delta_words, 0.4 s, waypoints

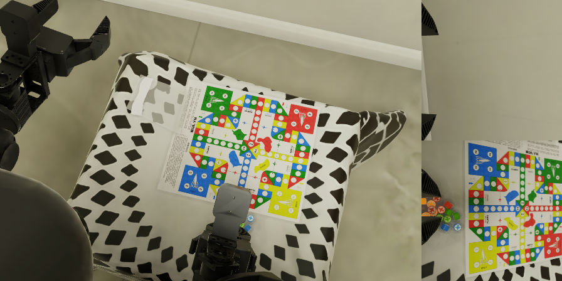R 31 925 185, 11 87 48, 97 1 -25, 25. L -219 784 554, 37 27 89, 92 0 -39, 94. Camera 967, 0 93 36, 100 0 0

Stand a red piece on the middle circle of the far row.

R right 5 down 13 away 3 tipright 1 close 2
